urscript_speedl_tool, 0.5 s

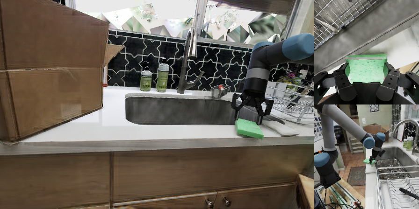R 370 210 532, -16 92 -37, 92 0 -39, 62. Camera 241, 3 33 95, 99 -10 0

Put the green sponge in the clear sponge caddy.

speedl(in_tool([0.082, -0.022, -0.145, -0.05, 0.22, -0.55]), a=5)
rq_move(189)
